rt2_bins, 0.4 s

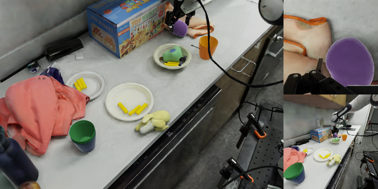R 645 -365 36, -1 1 -100, 43 90 0, 88. Camera 247 611 802, 34 -55 -77, -86 -52 -1

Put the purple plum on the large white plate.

0 128 128 128 128 128 128 1
